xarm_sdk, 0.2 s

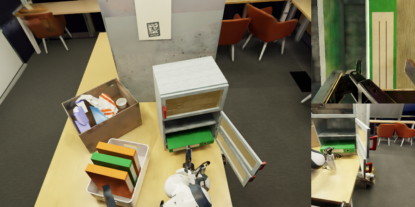R 732 131 108, 100 -1 0, 0 0 -100, 69. Camera 5 207 1389, 66 10 -74, 7 -99 -7
arm.set_servo_cartesian([732.4, 130.5, 108.3, -89.8, 0.2, -90.7])
arm.set_gripper_position(665)

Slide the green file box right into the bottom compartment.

arm.set_servo_cartesian([720.2, 103.1, 107.5, -89.8, 0.1, -96.2])
arm.set_gripper_position(280)
